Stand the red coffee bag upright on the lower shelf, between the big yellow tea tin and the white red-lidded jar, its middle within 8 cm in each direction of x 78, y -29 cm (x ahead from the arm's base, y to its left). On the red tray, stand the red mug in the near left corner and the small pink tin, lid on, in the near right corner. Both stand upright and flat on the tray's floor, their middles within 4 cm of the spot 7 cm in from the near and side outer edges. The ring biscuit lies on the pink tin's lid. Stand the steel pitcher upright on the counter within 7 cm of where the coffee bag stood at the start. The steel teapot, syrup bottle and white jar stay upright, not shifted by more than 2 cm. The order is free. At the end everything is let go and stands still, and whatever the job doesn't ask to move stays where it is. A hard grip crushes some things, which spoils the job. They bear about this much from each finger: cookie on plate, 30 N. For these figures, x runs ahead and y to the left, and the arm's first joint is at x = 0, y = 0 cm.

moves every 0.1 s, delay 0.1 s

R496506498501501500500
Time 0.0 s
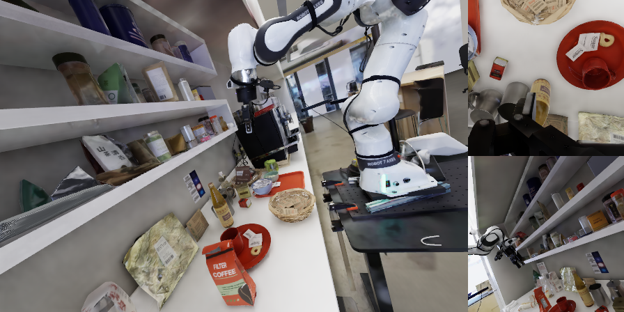C512 R510518414479597514472508404088e644457396

R492512496502503499500
R485523491503506499500
R478532489505508498500
R476535490506508498500
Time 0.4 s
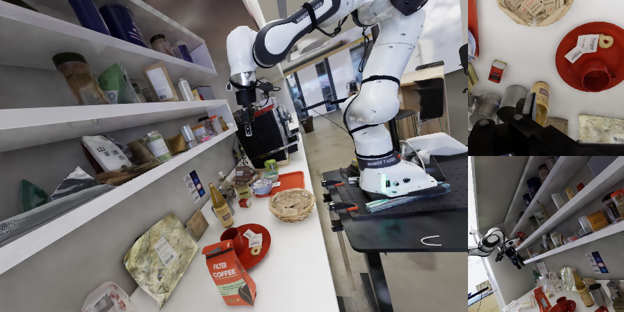C512 R509521411481597515470509405088e642457395

R474537489506508499500
R473537488506509500500
R472536487506509501500
R477527491505507501500
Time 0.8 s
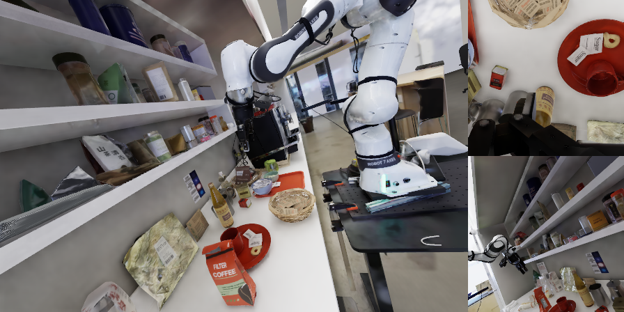C512 R502533406484596522463514408088e633455395

R476526488505506502500
R475525486505506503500
R472528481506506504500
R476523484505504504500
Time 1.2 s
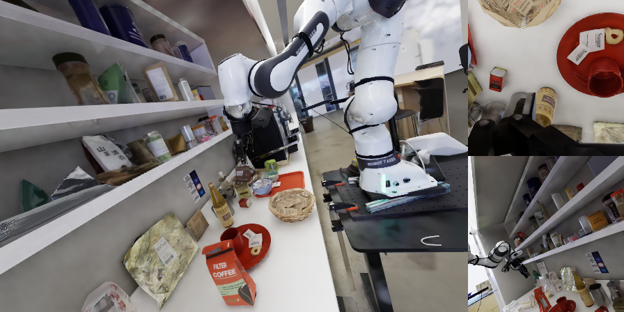C512 R497542402484595527457519412088e624454396

R476524481504503505500
R475524480504502507500
R474527476505502509500
R478522480504501507500
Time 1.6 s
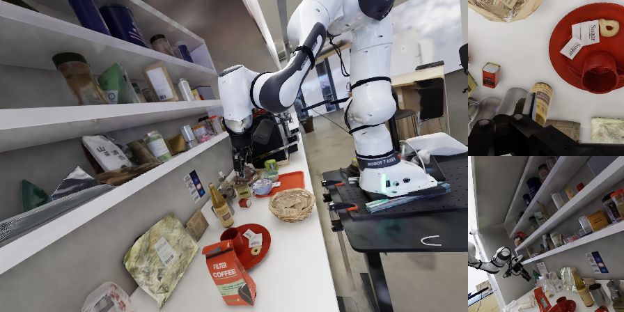C512 R491551395480592533454521414088e616453397

R480524478503500508500
R479524476502499510500
R478527472502498511500
R483524477502498509500
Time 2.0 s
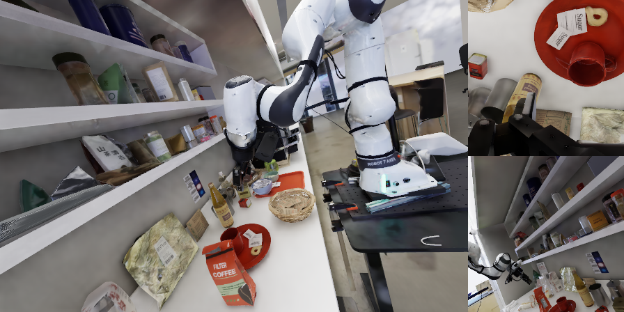C512 R486558388472589536453521414088e609454399

R485527476501497509500
R485528474500495511500
R484531470500494512500
R489527475499495509500
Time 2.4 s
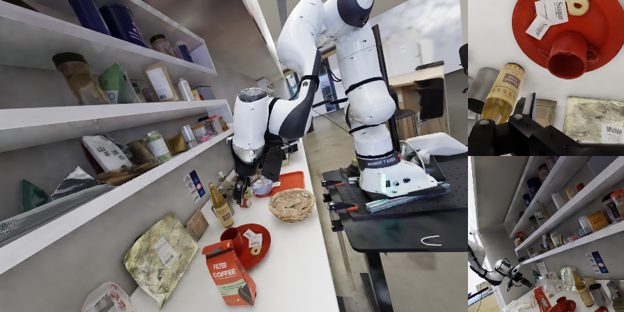C512 R481566380462585537455518413088e601455401

R492530474498494509500
R492531472498492509500
R491534468498490511500
R494529473498492508500
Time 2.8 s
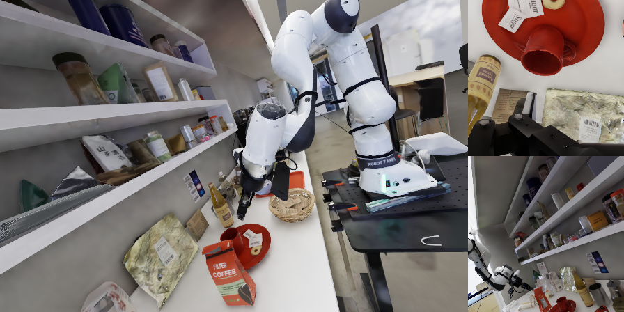C512 R478574372451580534460514409088e592457404

R495532474497492507500
R494533473496490508500
R492535470496489509500
R493530475496491507500
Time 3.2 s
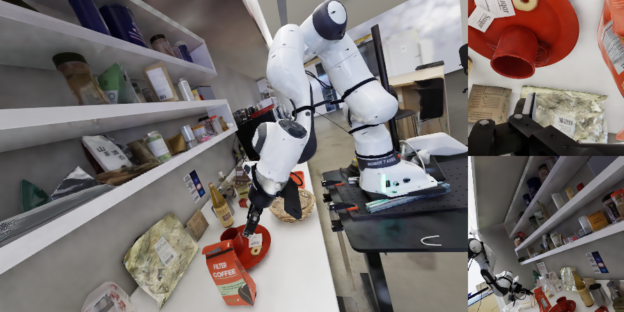C512 R477584365441576527468510406088e584461406

R493528477496492505500
R491524478496492505500
R491521480496492505500
R492519482496493505500
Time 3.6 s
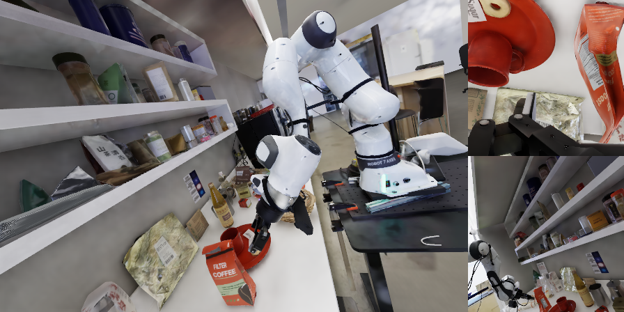C512 R477593358435573520477505403088e576465406

R493516484497494504500
R493513487498495503500
R494509489498496503500
R494507490498497503500
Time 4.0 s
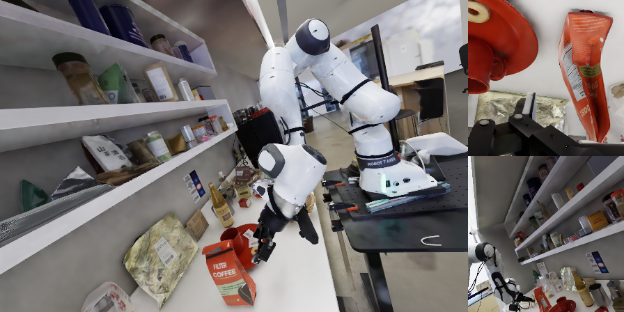C512 R476598355432572514482503402088e571468407

R494507491498497503500
R494507492499497503500
R494507492499497503500
R495504494499498502500
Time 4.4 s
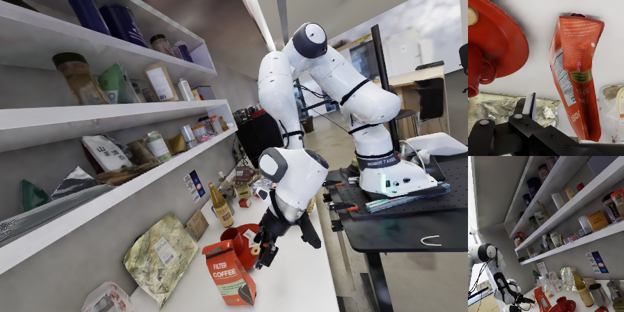C512 R476600352430571511486501401088e569470407

R495502496
R495499498
R495498498
R495498498
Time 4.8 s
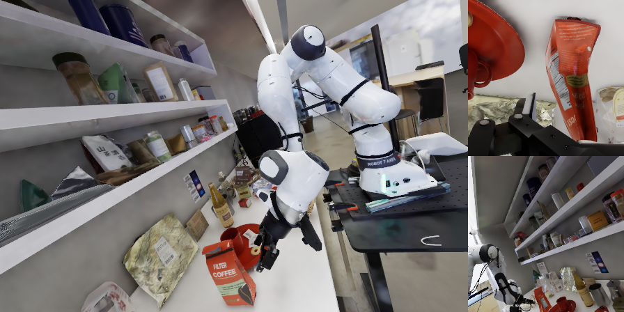C512 R476602352430571510487500401088e568471407

R496498498
R497499499
R498499499
hold
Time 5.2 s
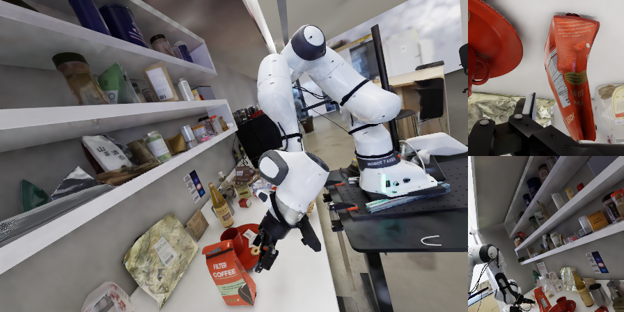C512 R475601351429570509487500401088e568471407

hold
hold
hold
R498503501501500502478
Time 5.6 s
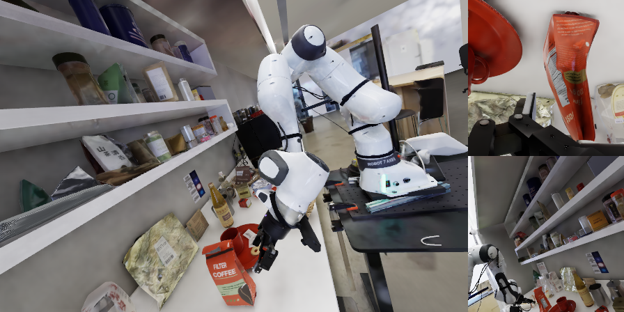C512 R474601351429570509487500401088e568471407

R496505501502500503478
R490512501505500506480
R485519501507500509490
R478524500507500510500
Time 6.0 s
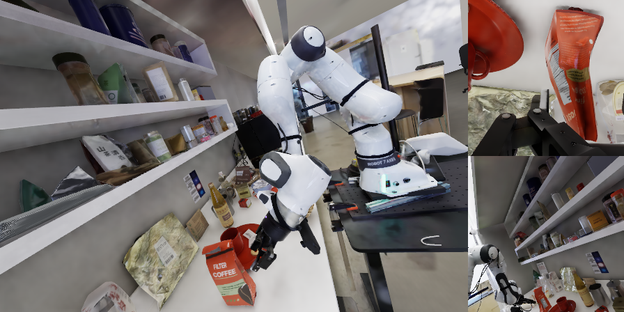C512 R473602352426566511488502401066e566473406

R473527500507501510500
R470524500505501508500
R469520501503501505500
R473514501502501503500
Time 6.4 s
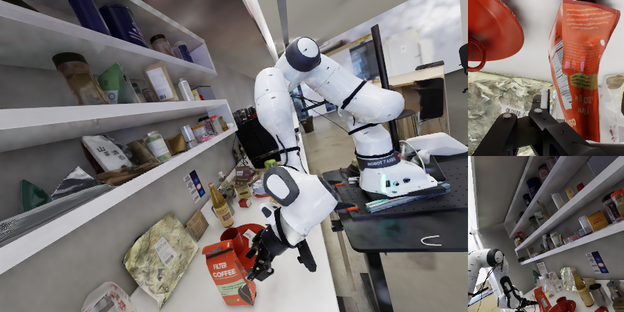C512 R466608352420558515487508401066e559479404

R476509502
R480506502
R484504501
R487504501
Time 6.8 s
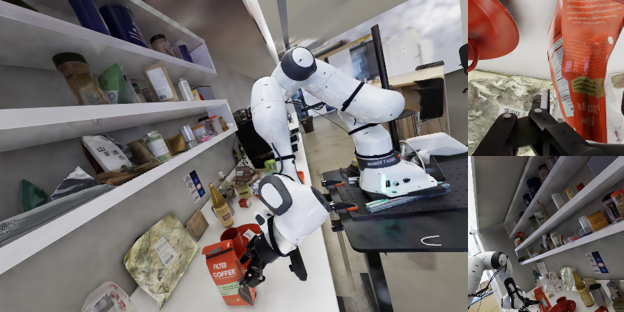C512 R459611353418556516486507401066e555484404

R489504501
R492504501
R492504501
R492504501
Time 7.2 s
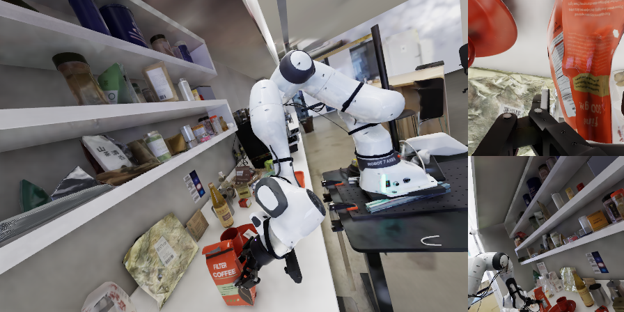C512 R456611353418555516485507401066e554486404

R493504500
R496504500
R498504499502498498500
R499503499502498498500
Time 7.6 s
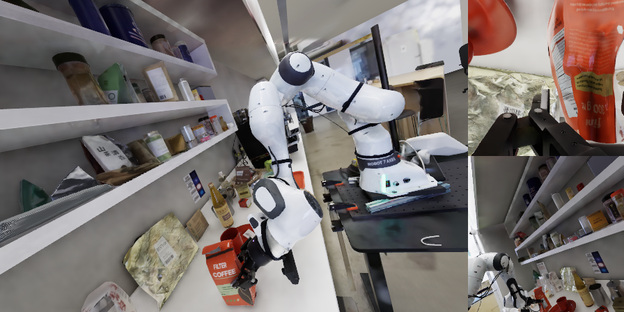C512 R454611354418555517485507401066e553487404

R500503500
R500503500501499498460
R500503500501499498460
R500502500501499498460
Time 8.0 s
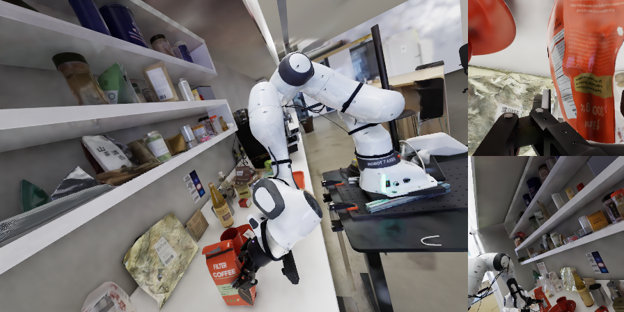C512 R454612354418555516486508401059e553487404

R500501501500500499460
R500501501500501499460
R501500501500501499465
R501501501500501499472
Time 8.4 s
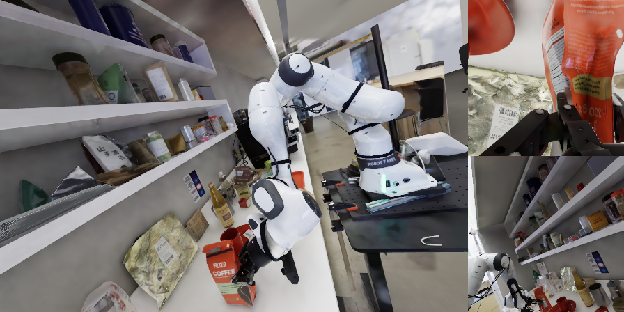C512 R453612353418555516487509401027e553488404

R501501501500501499473
R501501501500501500474
R501501501500501500474
hold
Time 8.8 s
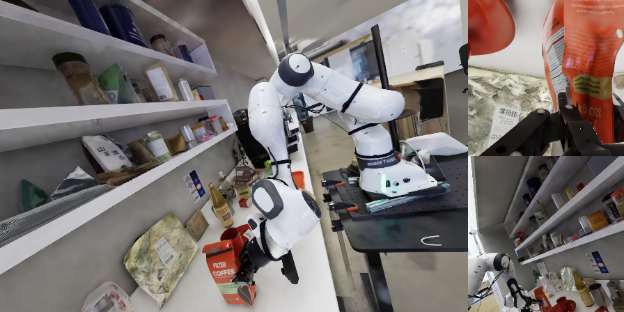C512 R453612353419556516486509401026e553488404

hold
hold
hold
hold
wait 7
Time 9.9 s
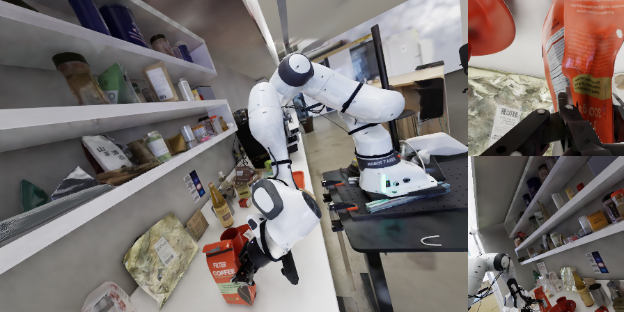C512 R453612353419556517486509401026e553487404

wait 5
R501495501
R501490501
R501476505500500499490
R501462509500501497490
R502445522500502494490
R503431533500503492490
R505422546500503490490
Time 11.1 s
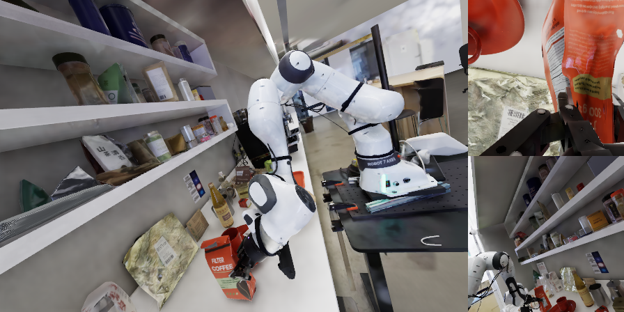C512 R453608356423560520482510402026e555484406

R507436537500501493490
R510437540500502493490
R513439543500502491490
R514434549500503489490
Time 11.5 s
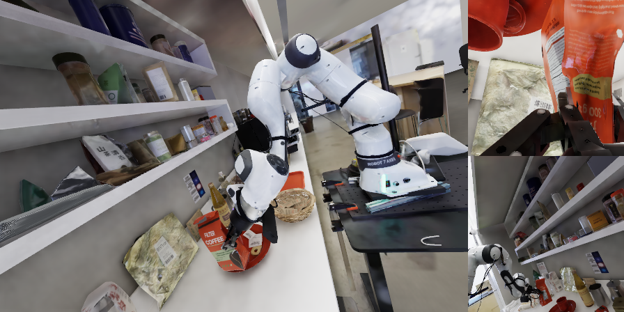C512 R453592369431569523479511403026e566473410

R513427554500502490490
R511440540500500495490
R512441540500500495490
R516442542500500494490
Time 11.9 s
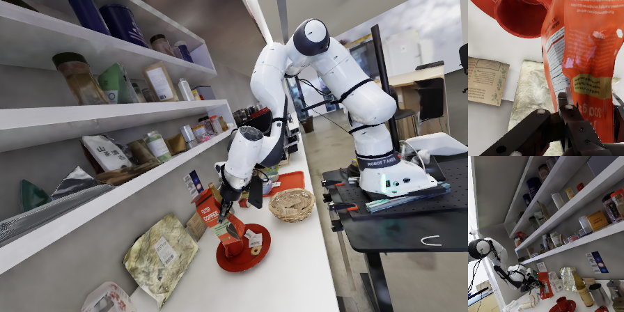C512 R455578383441577525476512404026e578465413

R516436549500500493490
R516430555500499495490
R513444541
R515444541502498499490
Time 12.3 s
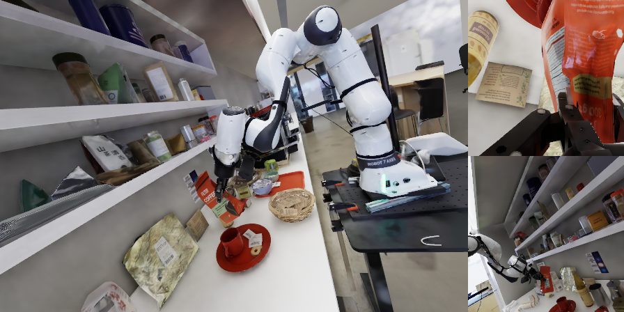C512 R458564397451584524475512404026e589459412

R517445543501497499490
R517439551501497498490
R518434561502497499490
R515448546504498501490
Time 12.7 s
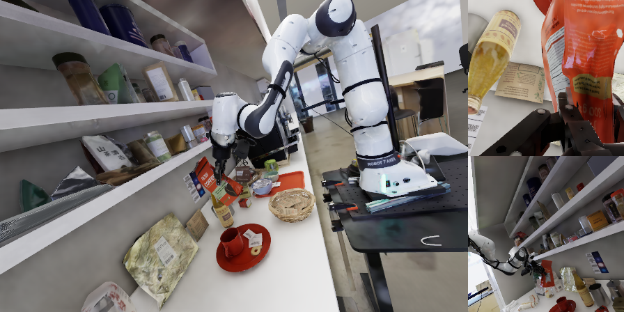C512 R461553411456587520477511403026e598455408

R516448545504497501490
R518449547503497501490
R520444556502496501490
R521439563503496503490
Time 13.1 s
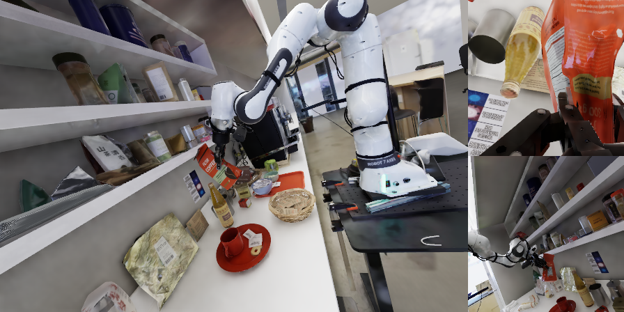C512 R465542425457588519480511403026e606454406

R520437564503495504490
R518443555503495505490
R515449546502496505490
R512454539502496505490
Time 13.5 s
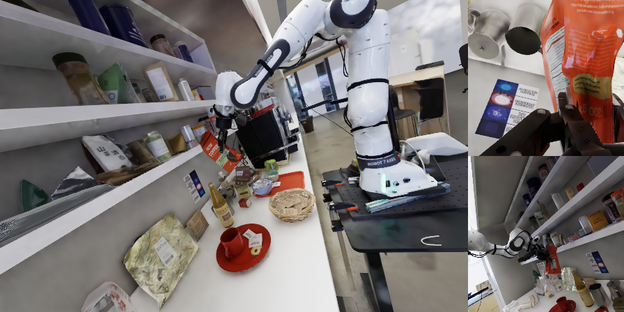C512 R472530445456588518482512402026e613453404

R508462526502497505490
R507462526502497505490
R508461529502497506490
R509458535502497506490
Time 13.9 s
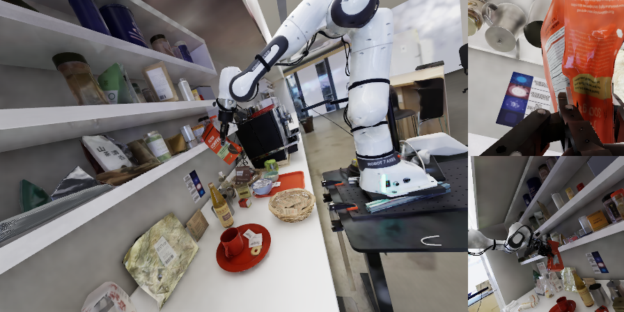C512 R475523456453587518484511402026e615453405

R508462529502497506490
R508462530502497506490
R508462531502497507490
R510460536502498508490
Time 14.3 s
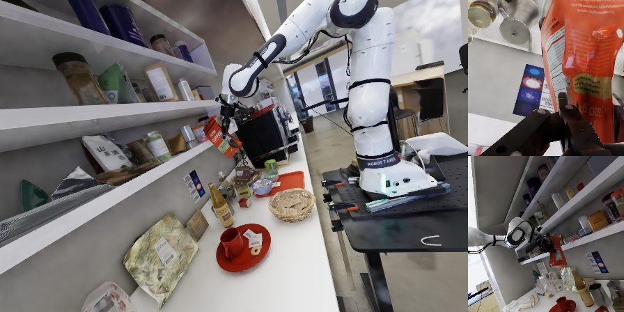C512 R478518466450585517486511402026e617453406

R508463530502498507490
R508463531502498507490
R508463532502498508490
R509461537502499509490
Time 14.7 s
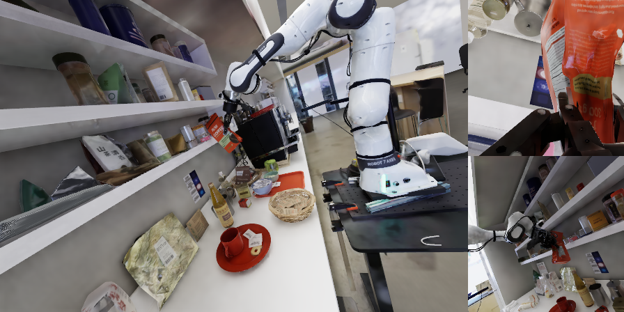C512 R481513477446583516486510402026e618453407

R508465531502499508490
R507465533502499508490
R507464535503499509490
R507463540503500510490
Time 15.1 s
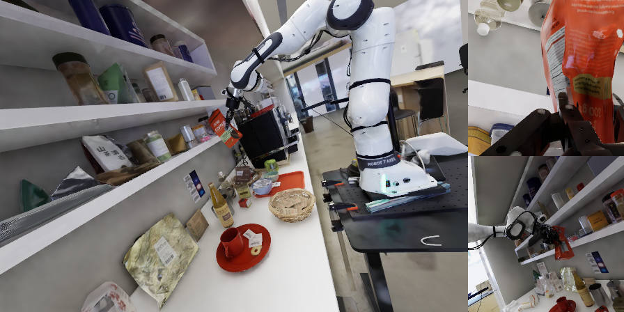C512 R484508487441579516485509402026e619453409

R505466534503500509490
R503467536503501509490
R502467539504501510490
R503466544504501511490
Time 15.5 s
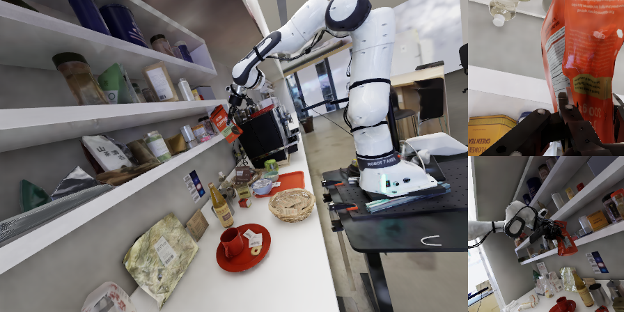C512 R488503497437575517484508402026e620453410

R501468539504501510490
R502468541505502510490
R501467543505503510490
R502466548505503511490
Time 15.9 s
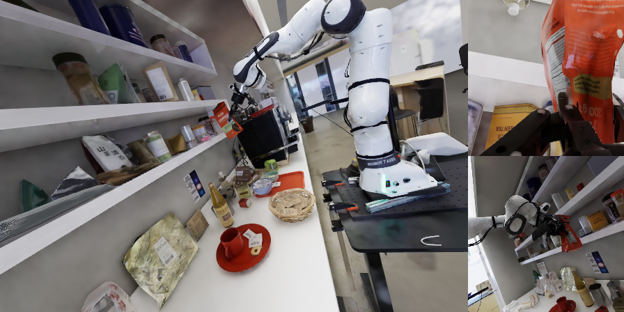C512 R491499507431571518482507402026e619453413

R501468541505503510490
R501469540505503510490
R500471536506503509490
R500471534506503508490
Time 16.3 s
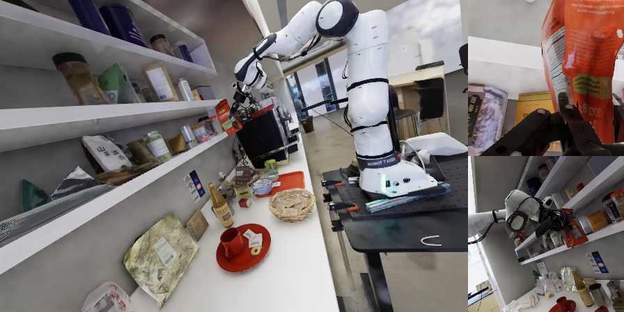C512 R493495518427565520479506402026e617453415

R500472531505503507490
R500473527505503507490
R499475523505503506490
R499476520505502505490
